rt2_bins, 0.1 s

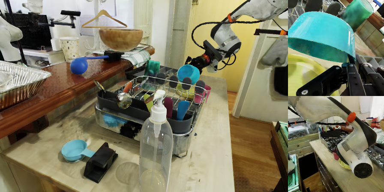R 567 -286 116, 63 73 -29, 75 -46 48, 4. Camera 399 615 390, 36 -82 -44, -91 -42 3

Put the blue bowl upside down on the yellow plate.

0 128 128 128 128 128 128 255
